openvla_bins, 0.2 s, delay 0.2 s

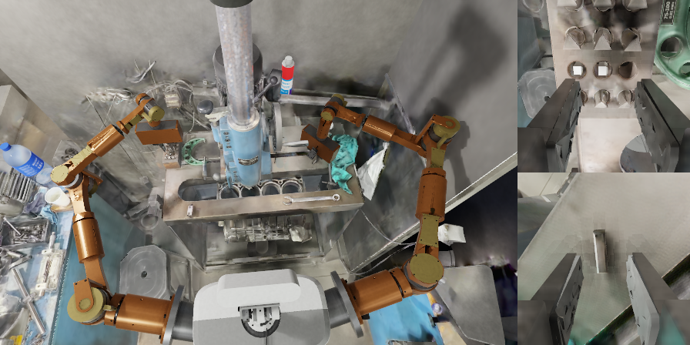R 244 -62 1244, 1 49 87, -71 -61 35, 20. L -376 -99 1190, 1 49 87, 100 -8 3, 24. Camera 1084, -1 -49 -87

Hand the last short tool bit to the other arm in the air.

128 130 131 128 128 128 60 128 128 128 128 128 128 74
